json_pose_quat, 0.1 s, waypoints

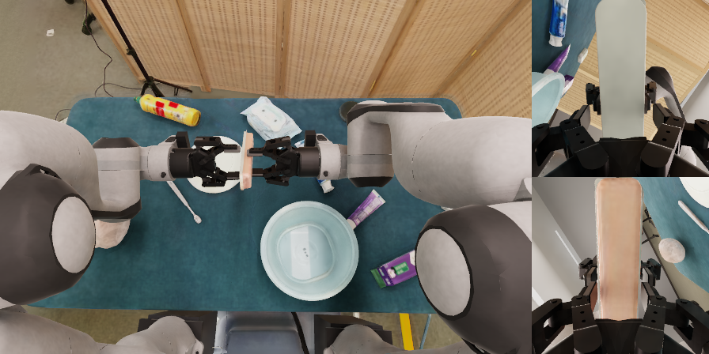R 437 38 228, -5 100 0, -50 -2 -87, 48. L 436 81 227, 5 -100 -1, 50 2 86, 70. Camera 148 -10 871, 37 3 -93, 4 -100 -1
{"right": {"position": [0.437, 0.038, 0.228], "rotation": [0.680, -0.686, 0.165, 0.199], "gripper": 0.048}, "left": {"position": [0.436, 0.081, 0.227], "rotation": [0.685, 0.680, 0.200, -0.167], "gripper": 0.070}}

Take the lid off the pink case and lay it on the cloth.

{"right": {"position": [0.436, 0.038, 0.228], "rotation": [0.679, -0.686, 0.167, 0.200], "gripper": 0.039}, "left": {"position": [0.435, 0.080, 0.227], "rotation": [0.687, 0.677, 0.203, -0.169]}}
